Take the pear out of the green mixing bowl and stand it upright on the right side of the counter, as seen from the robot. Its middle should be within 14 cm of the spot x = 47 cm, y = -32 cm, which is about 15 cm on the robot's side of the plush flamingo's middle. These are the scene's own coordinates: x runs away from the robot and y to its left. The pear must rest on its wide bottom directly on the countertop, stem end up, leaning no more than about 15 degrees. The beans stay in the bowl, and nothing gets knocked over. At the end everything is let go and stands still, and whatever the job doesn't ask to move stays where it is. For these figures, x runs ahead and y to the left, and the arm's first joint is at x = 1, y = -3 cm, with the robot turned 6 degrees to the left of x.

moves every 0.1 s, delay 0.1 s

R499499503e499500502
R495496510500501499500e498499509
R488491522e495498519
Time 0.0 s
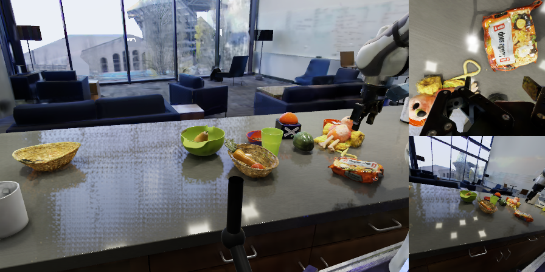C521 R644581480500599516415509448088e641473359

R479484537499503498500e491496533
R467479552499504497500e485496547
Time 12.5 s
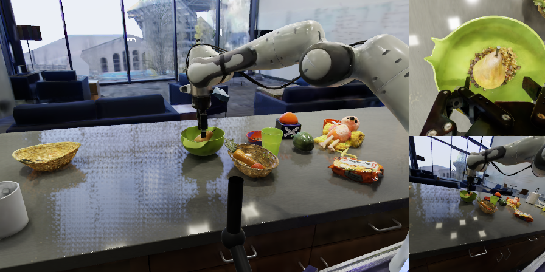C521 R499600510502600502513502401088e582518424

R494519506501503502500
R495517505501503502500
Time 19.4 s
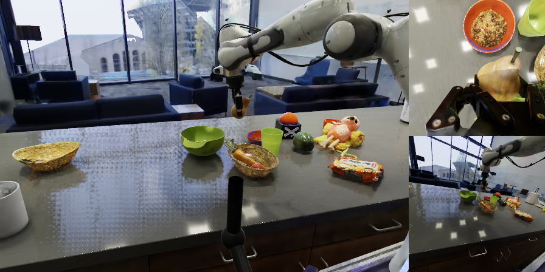C521 R541580530518597514502514401063e597501422

R603493519508503484490e526473485
R624492514508504483490e532470481
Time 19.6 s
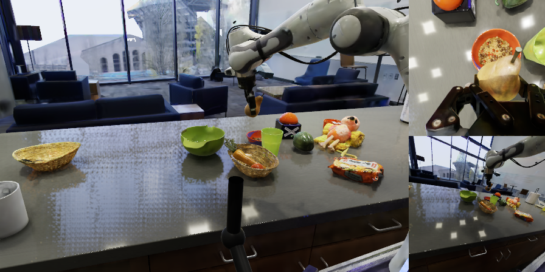C521 R559580535527595518501518402063e601498420

R643491506507504481490e537467476
R612492501506503485490e528473479
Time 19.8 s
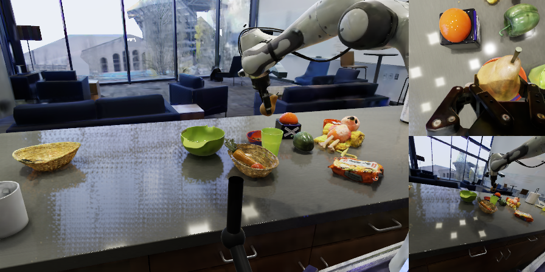C521 R577579538535592520500521402063e606494419

R627493490504504485490e533471474
R637493478503503484490e536470468
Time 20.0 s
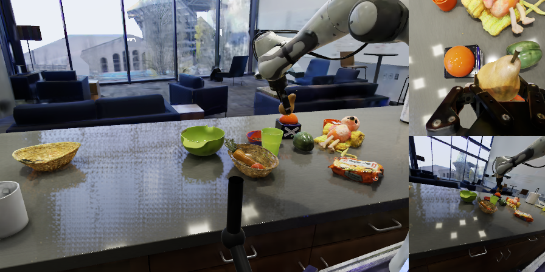C521 R597579539543588521499524403063e611490416

R604494479502501487490e527477473
R613496468501501487490e530476468
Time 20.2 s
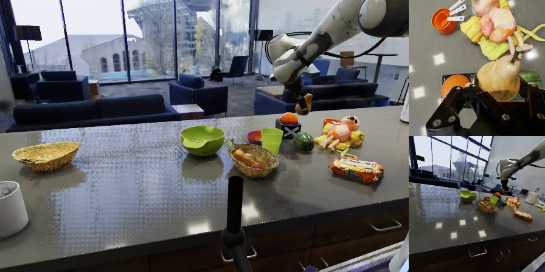C521 R617579536550584521499524403063e616487413

R616499456499501488490e531476463
R623503443498500487490e534475458
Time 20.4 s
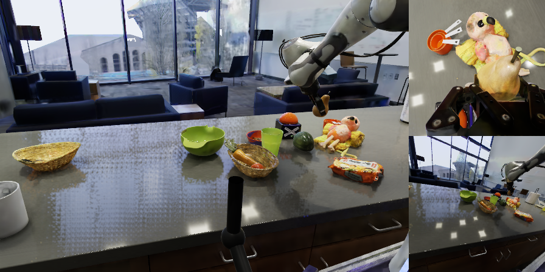C521 R634579532556581519499524403063e620484410

R619507433497500490490e534476454
R602509428497499493490e531479453
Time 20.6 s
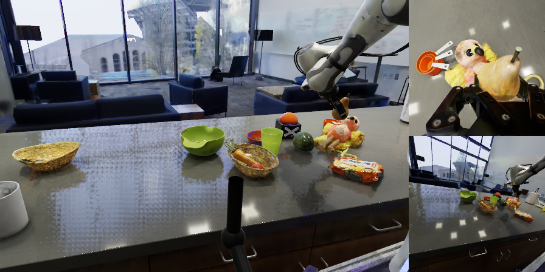C521 R653581524561577517500522402063e625481405

R580510431497498495490e525482454
R558508439497498497490e519486459
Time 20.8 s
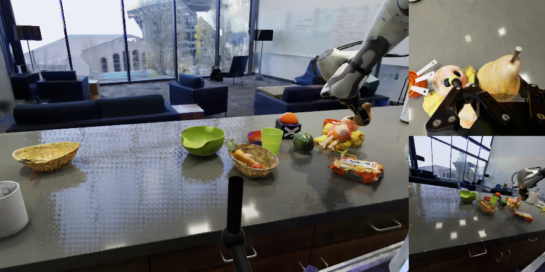C521 R670584513564575514500519402063e630478399

R540504453498498498490e513490467
R525499471e508493476
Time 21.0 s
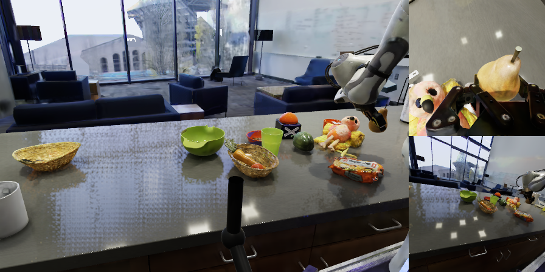C521 R678588503565575512501516401063e633476394

R515494488e505496485
R509491499502498498490
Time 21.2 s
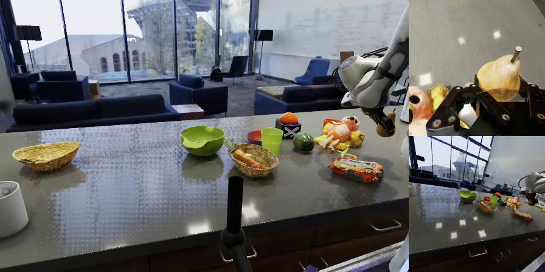C521 R681589497564576512501514401063e634475391

R508489505502499498490
R508489507502499498490
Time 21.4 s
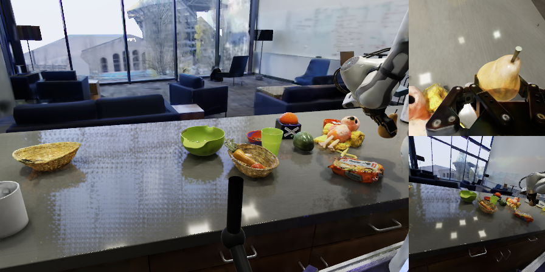C521 R681589495564576512502514401063e634474389

R509489508502499497490
R509489509502499497490
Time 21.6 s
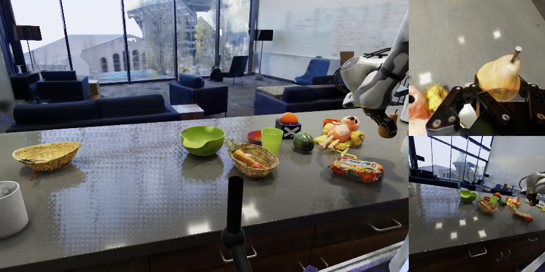C521 R681589495564576512502514401063e634474389

R507490508
R505493507
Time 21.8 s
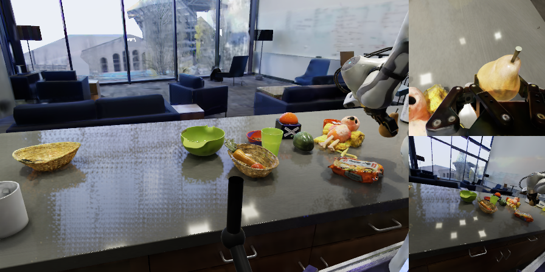C521 R683588496565575513503515401063e635474389

R502495506
R500498505
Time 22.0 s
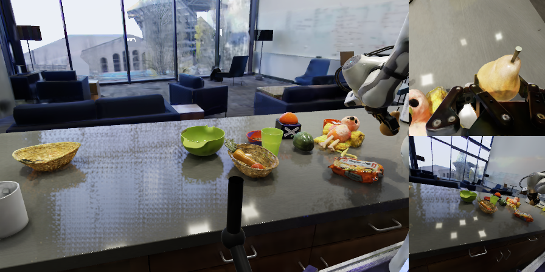C521 R683587496565574514503516401063e635474388

R500500503
hold
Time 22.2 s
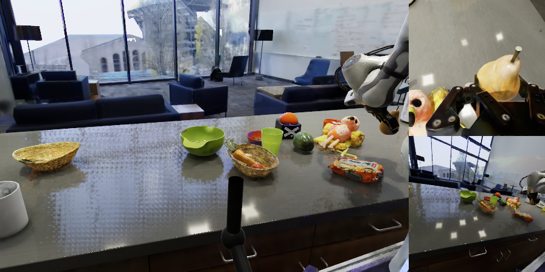C521 R683586497566574515504516401063e635474388

R501502500
R501502500
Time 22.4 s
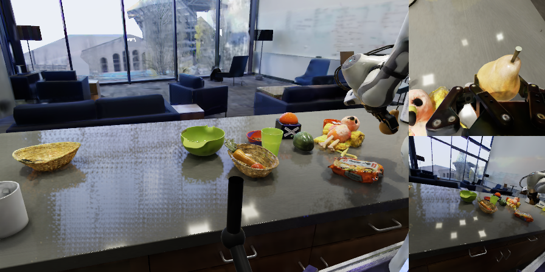C521 R683586497566574515504516401063e635474388

R501502500
R501502500
R501502500
hold
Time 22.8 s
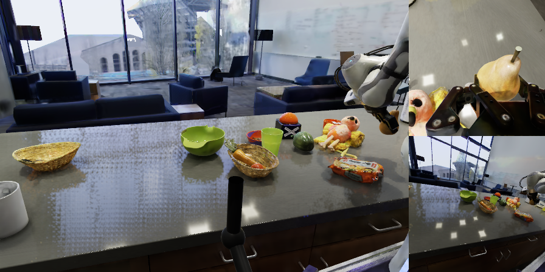C521 R683586497566574514503516401063e635474388

hold
hold
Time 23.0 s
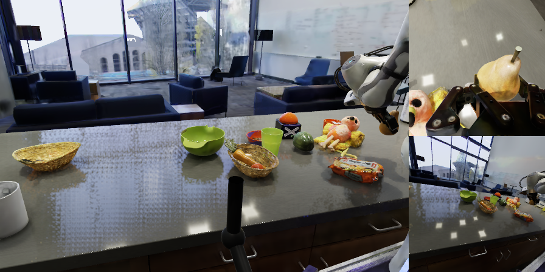C521 R683587497566574514503516401063e635474389

hold
hold
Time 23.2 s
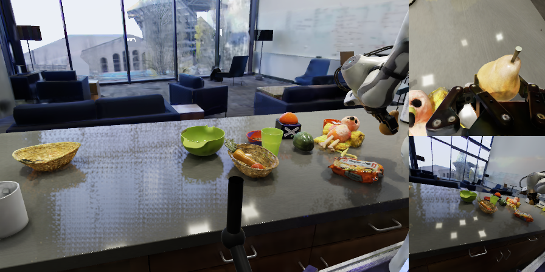C521 R684587497566574514503516401063e635474389

hold
R500514499
R500530500
R499535500
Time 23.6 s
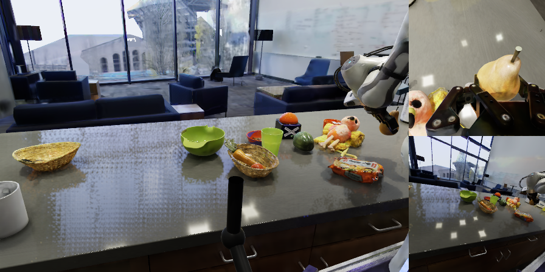C521 R684588497566573514503516401063e635475390

R498544500
R497545501
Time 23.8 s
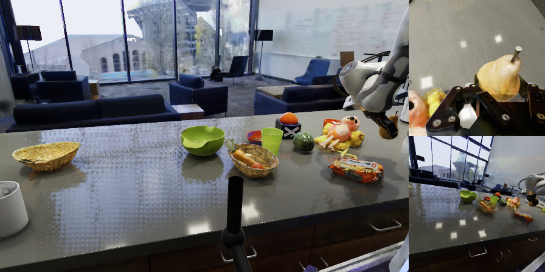C521 R684593497567573513503515401063e634476393

R498542502501499503490
R498531502501499503490
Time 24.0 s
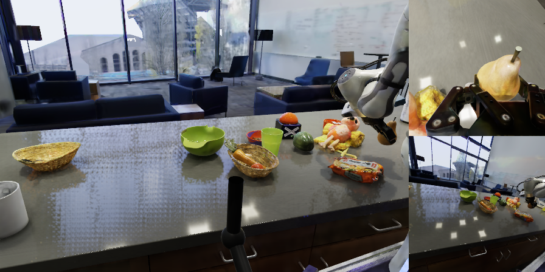C521 R684599497568573513503515401063e634477397

R499525503501499503490
R499521504502499503490
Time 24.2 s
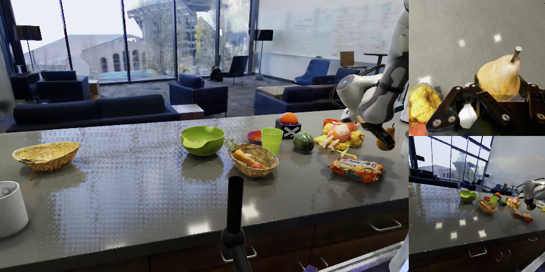C521 R684604496567573512502515401063e634478401

R499519504502499502490
R498519503
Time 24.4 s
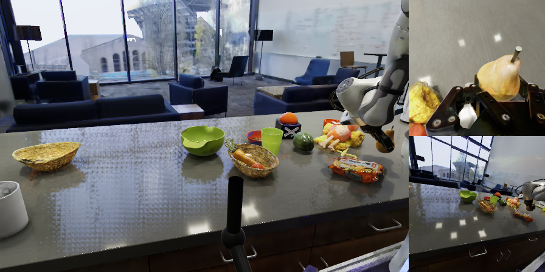C521 R684606497567573513502515401063e633479403

R498517503
R498516503501499503490
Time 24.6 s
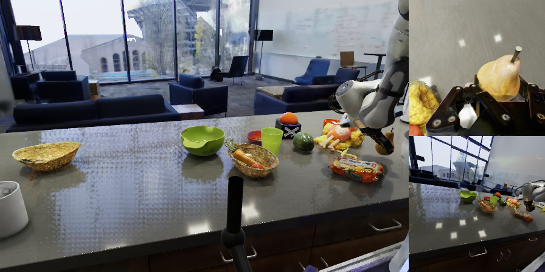C521 R684608497568572513502515401063e633480404

R498514503501499503490
R498513503501499503490
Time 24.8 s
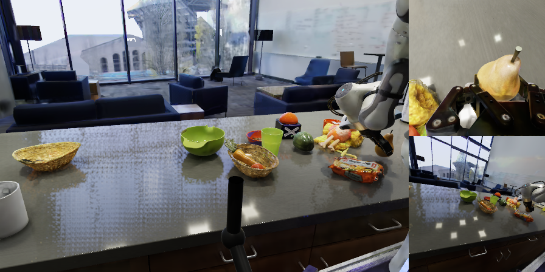C521 R684610497568572513502515401063e633481406

R498513503501499503490
R498511503501499503490
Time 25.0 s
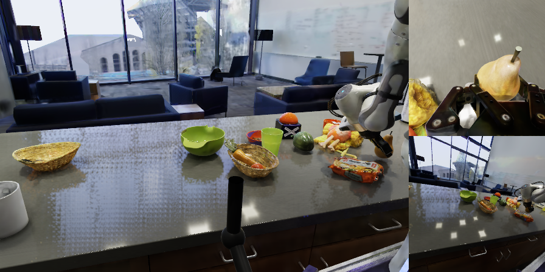C521 R684612497568572512502515401063e633481407

R498508503501499503490
R498506502502499503490
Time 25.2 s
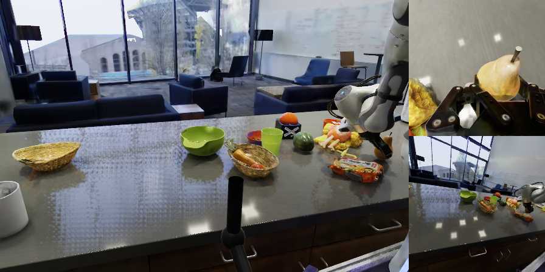C521 R684613497568573512502515401063e633482408

R498504502502499503490
R498504502501499503490
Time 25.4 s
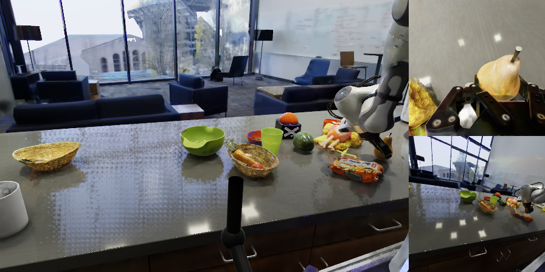C521 R684613497568572512502515401063e633482408

R498504501501499503490
R499503500
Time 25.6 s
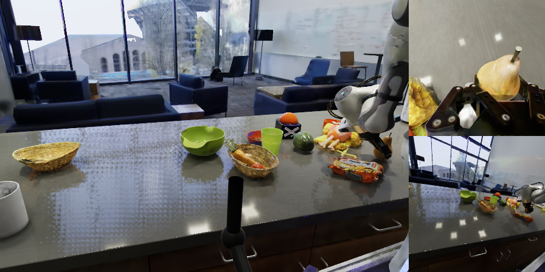C521 R684613497568573513502515401063e633482408

R499503499
R500502499
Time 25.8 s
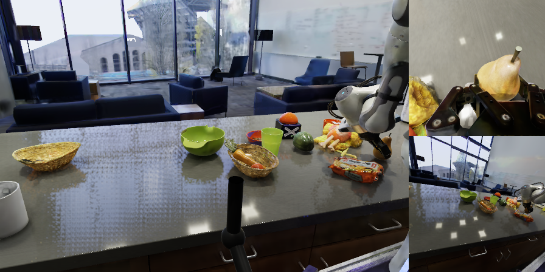C521 R684613498567573514503516401063e633482408

R499502498
R499502498
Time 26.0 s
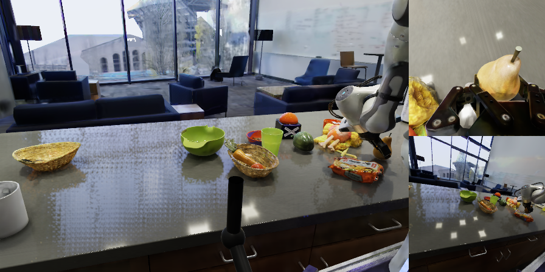C521 R684613498566574514503516401063e633482408

R499502498
R499502498
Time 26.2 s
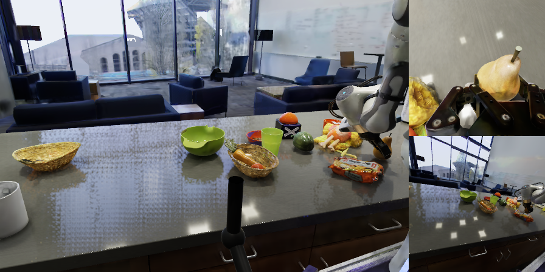C521 R684614498566574514503517401063e633482408

R499502498
R499501498
R499501498
R499501498499500500526
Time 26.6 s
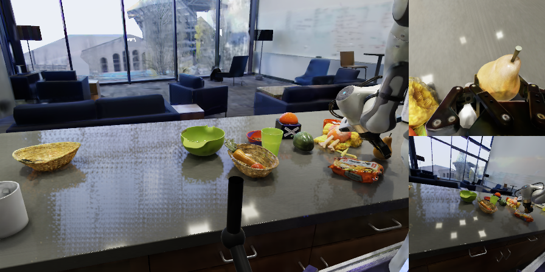C521 R684614498566574514503517401063e633482408

R499501498499500500526
R499501498499500500526
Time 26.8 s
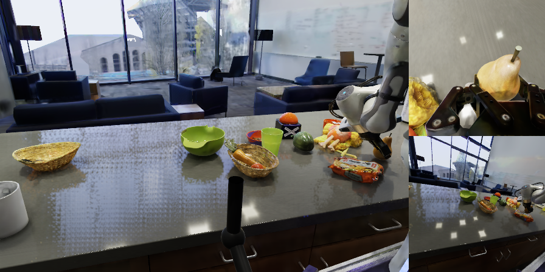C521 R684614498566574514503517401066e633482408

R499500499500500500519
R500497502500500500510
